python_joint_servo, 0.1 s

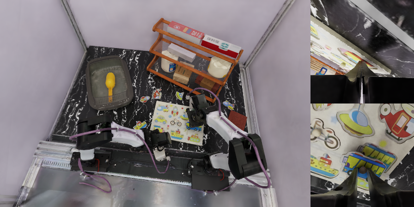R joints 19 75 39 -34 -3 0, 221 -221 51, 31 15 -94, 34 -94 -4, 13. L joints -77 107 53 -14 -20 80, 174 -28 15, 43 -26 -87, -36 83 -42, 0. Camera -165 -34 975, 48 3 -88, 6 -100 1
right.servo_j([0.324, 1.311, 0.679, -0.594, -0.046, 0.001])
right.gripper.move(0.013)
left.servo_j([-1.345, 1.870, 0.922, -0.250, -0.356, 1.393])
left.gripper.move(0.000)

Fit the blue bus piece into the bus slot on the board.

right.servo_j([0.286, 1.302, 0.608, -0.487, -0.026, 0.009])
right.gripper.move(0.000)
left.servo_j([-1.343, 1.885, 0.884, -0.268, -0.296, 1.372])
